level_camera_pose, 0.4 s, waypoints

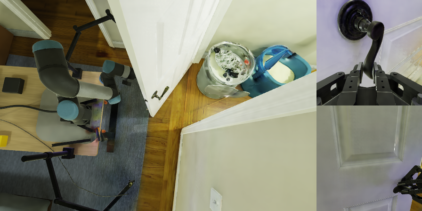R -65 1172 397, 81 58 -7, -52 77 38, 17. Camera 1323, 0 98 18, 100 0 0
R484793349581558493448577538017

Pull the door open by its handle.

R472793360580558486451577542000
